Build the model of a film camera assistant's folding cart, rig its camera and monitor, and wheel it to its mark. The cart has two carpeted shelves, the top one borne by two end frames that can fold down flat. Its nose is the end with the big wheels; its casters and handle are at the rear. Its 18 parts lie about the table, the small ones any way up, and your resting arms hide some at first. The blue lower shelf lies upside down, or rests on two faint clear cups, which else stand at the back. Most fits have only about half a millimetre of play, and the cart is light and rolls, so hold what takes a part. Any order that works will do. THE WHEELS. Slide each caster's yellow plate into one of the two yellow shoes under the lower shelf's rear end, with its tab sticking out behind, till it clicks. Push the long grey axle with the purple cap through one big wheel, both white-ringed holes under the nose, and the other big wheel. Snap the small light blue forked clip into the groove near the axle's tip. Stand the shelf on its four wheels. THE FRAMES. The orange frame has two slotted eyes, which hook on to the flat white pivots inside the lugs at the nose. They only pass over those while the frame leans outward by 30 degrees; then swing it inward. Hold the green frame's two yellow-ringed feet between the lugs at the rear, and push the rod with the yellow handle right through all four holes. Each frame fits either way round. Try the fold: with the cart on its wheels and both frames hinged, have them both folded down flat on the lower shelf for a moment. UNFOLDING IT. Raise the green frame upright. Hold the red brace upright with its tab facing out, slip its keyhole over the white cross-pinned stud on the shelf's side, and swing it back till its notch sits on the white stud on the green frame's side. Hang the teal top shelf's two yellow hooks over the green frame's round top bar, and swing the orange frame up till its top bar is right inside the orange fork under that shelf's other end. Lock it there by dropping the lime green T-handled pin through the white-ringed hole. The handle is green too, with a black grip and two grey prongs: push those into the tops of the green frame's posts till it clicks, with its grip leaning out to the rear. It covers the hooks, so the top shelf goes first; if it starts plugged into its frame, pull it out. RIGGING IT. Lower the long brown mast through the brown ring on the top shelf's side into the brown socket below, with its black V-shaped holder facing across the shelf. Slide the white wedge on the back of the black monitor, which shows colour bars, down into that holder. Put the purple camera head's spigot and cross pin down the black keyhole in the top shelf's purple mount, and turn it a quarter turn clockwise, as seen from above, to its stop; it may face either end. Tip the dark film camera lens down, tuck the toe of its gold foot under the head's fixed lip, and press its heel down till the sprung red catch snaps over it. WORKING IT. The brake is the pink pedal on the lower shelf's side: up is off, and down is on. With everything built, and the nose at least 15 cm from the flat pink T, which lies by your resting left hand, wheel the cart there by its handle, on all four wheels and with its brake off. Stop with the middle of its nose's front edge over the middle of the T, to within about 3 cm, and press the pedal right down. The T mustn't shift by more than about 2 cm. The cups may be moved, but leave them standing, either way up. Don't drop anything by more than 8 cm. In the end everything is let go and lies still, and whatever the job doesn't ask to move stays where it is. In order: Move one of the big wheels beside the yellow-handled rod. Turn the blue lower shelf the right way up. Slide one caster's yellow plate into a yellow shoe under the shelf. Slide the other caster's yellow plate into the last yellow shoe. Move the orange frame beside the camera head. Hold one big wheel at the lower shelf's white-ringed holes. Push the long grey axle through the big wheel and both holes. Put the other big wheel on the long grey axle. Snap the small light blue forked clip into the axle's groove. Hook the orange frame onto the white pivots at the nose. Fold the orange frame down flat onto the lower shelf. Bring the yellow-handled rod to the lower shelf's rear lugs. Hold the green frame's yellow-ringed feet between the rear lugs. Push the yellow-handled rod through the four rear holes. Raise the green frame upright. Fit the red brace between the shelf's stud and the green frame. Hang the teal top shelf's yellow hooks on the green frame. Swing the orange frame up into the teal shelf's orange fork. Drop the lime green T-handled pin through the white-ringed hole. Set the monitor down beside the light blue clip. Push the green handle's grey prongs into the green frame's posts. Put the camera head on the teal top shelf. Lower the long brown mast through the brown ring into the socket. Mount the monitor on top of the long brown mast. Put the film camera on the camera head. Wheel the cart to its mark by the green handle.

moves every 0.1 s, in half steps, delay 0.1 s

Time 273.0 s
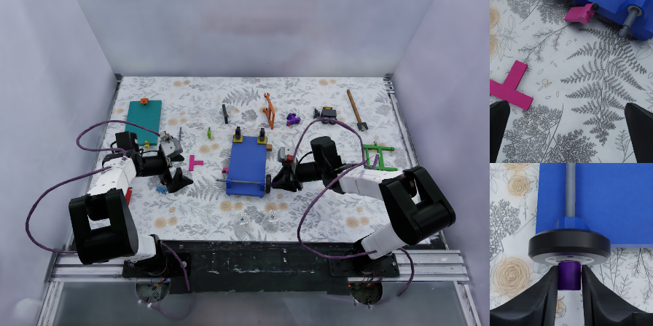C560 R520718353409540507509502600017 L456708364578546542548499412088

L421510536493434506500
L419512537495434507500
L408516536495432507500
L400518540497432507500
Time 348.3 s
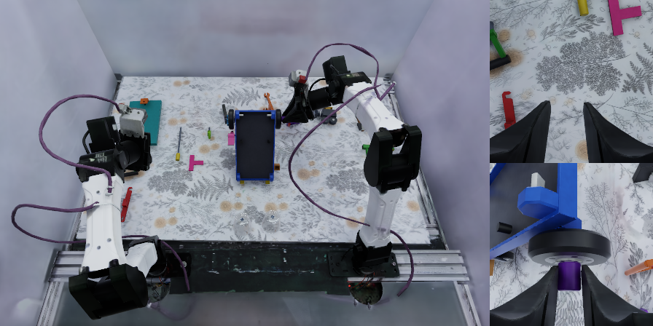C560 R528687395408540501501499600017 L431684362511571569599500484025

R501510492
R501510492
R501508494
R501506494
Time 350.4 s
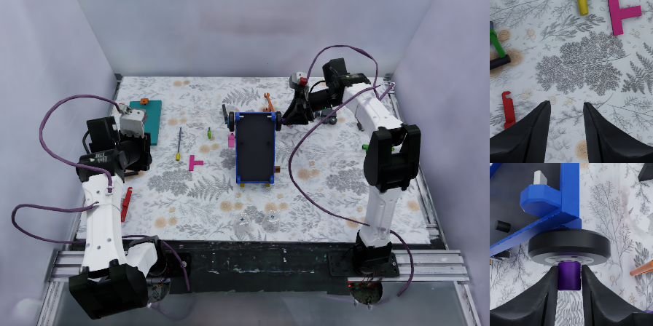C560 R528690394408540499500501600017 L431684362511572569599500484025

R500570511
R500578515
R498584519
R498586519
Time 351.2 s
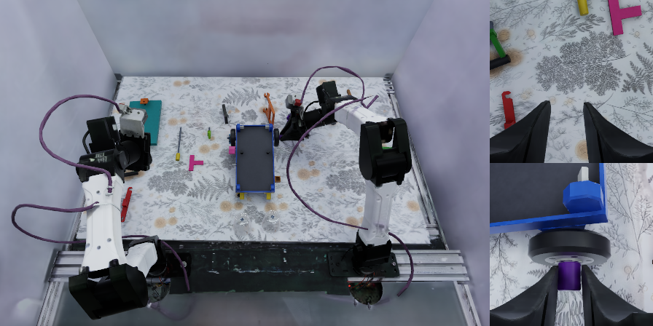C560 R528713395408540499500503600017 L431684362511572569599500484025

R499544517
R501538513
R502534512
R502526510
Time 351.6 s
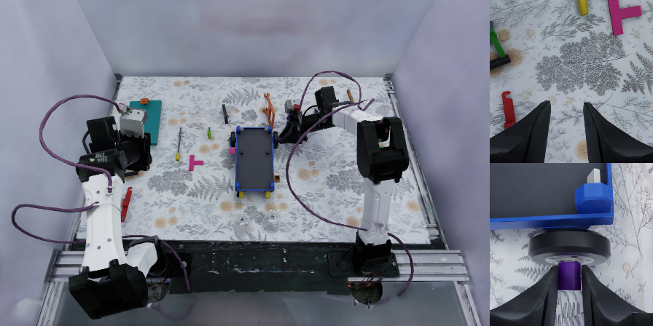C560 R528718396408539499500502600017 L431684362511572569599500484025

R501524507
R501526507
R502526505
R502524505
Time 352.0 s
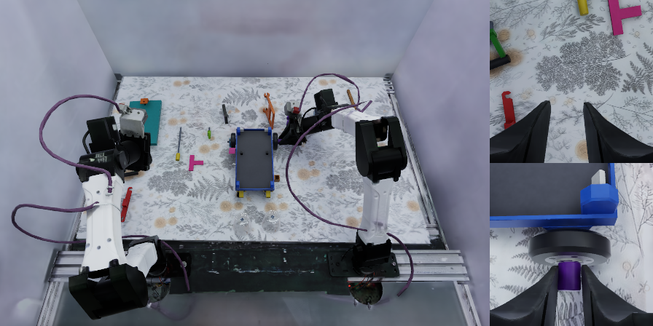C560 R528721397408539500500501600017 L431684362511572569599500484025

R502524505
R502520505
R502516505
R503514503
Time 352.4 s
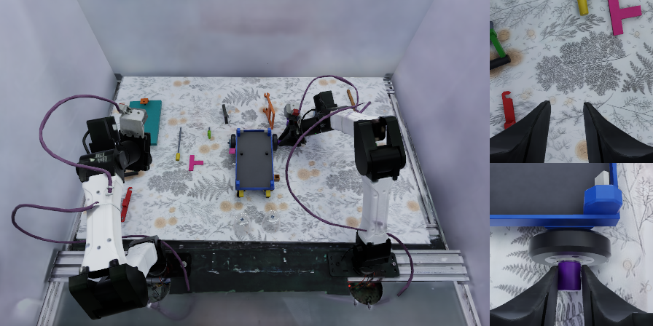C560 R528723397408539500500500600017 L431684362511572569599500484025

R504514502
R502514501
R503514499
R503514499
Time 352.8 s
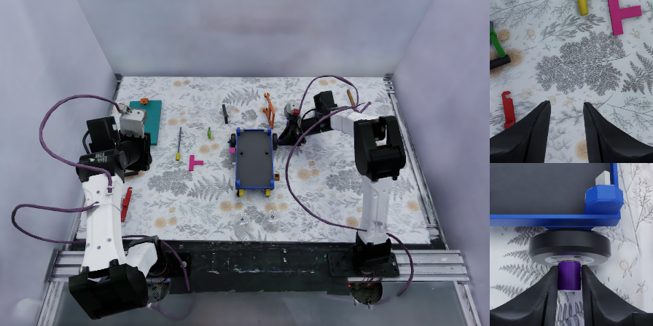C560 R528723397408538500500499600017 L431684362511572569599500484025

R503514497
R503514497
R503512497
R503512499
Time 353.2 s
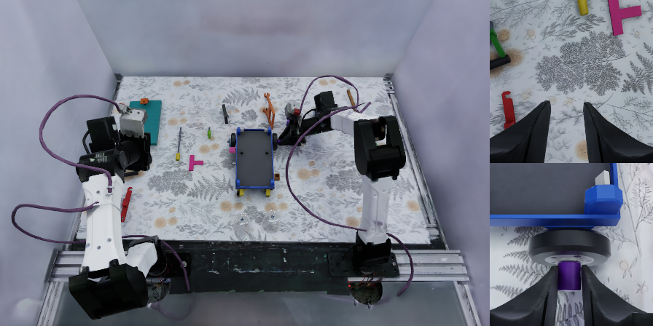C560 R528723397407537500500500600017 L431684362511572569599500484025

R503512499
R503512499
R504512500
R504512500
R504512500
R504510500
R504510500
R504510500
R504510500 L515492511500500500512
R504510500 L529486523500500500512
R504510500 L549482543503506497509
R504510500 L558472558509510495500
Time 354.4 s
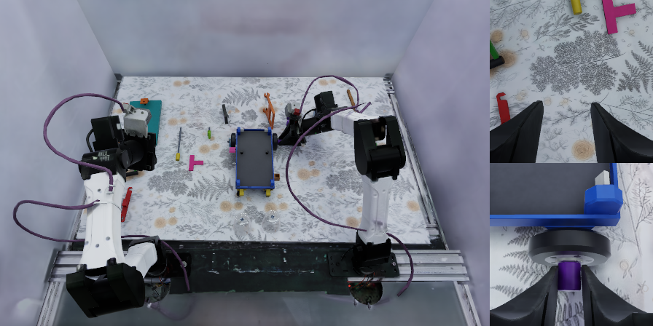C560 R528723397407537500500500600017 L435686363515574566598499480036

R504510500 L556462568516510494500
R504510500 L560458574519514491500
R504510500 L564460578522516490500
R503510499 L570462580523522488500
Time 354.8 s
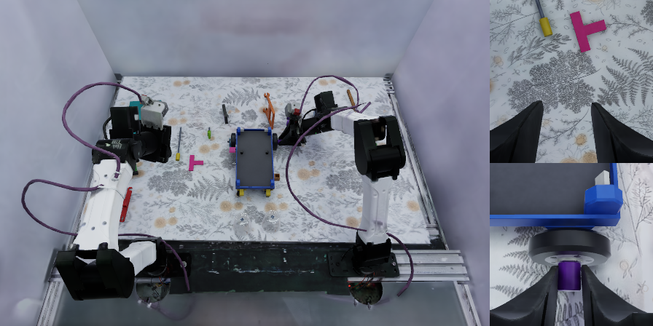C560 R528723397407537500500500600017 L445685371523572565595496470036

R503510499 L554462562522516490500
R504510500 L555460563523520488500
R504510500 L561458566523522486500
R504510500 L573458573524528484500
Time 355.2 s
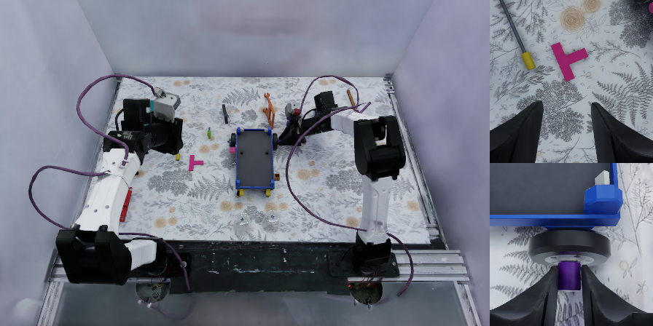C560 R528723397407537500500500600017 L453685378533568566592494461036

R503508499 L582462577524532484500
R503508499 L585460576527534483500
R503508499 L583454575527536483500
R503508499 L583454575529536484500
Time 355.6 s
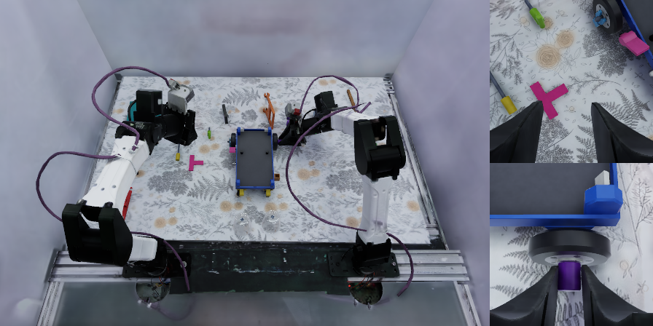C560 R528723398407537500500500600017 L464686387547562563584489447036

R503508499 L585452576529538484500
R503508499 L585454571529538484500
R503508499 L586456572529538484500
R503508499 L587456570529538484500
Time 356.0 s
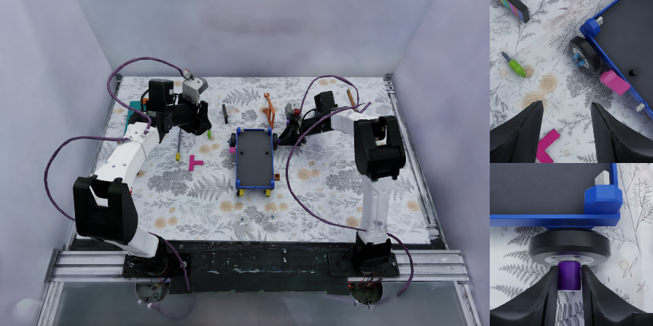C560 R528723397407537500500500600017 L475685396561555558574488434036

R503508499 L584456567529538484500
R503508499 L584456567529540484500
R503508499 L585456565527540483500
R503508499 L584458563526538485500
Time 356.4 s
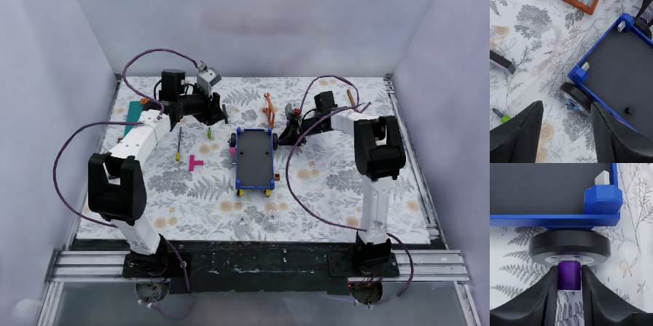C560 R528723398407537500500500600017 L486684405573546550561489422036

R503508499 L587464562526540485500
R504508500 L586470557524540484500
R504508500 L585472556524540484500
R503508499 L582488553522536485500
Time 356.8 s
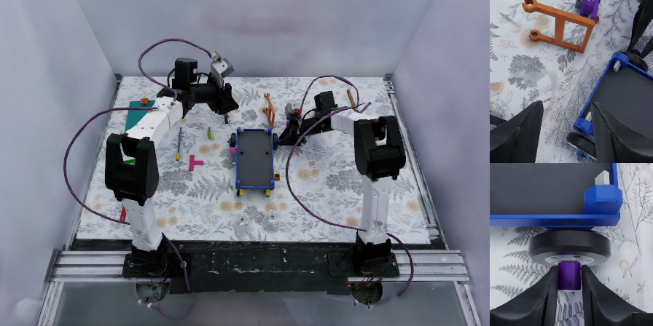C560 R528723397407537500500500600017 L498684415583538540547491412036

R503508499 L579500549522534485500
R503508499 L578510547521532487500
R503508499 L557502534517526490500
R503508499 L547514527515520491500
